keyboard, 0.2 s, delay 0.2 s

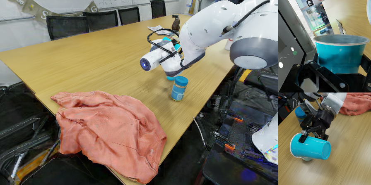R 237 362 954, 55 4 83, -37 91 20, 83. Camera 570, 4 61 79, 100 -6 0

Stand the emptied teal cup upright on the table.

> d13 r4 w6 k3 q2 l7
